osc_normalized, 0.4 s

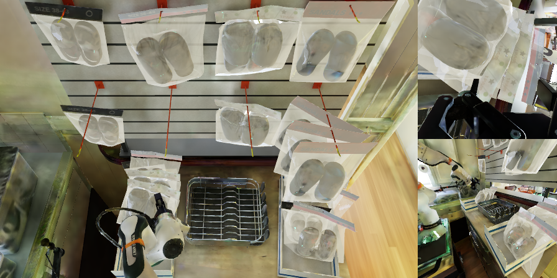R 535 221 286, 72 30 -63, 59 22 78, 75. Camera -16 2 1504, 59 2 -80, 3 -100 0

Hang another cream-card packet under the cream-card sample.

[0.002, -0.007, -0.003, -0.002, -0.005, -0.002, -0.78]
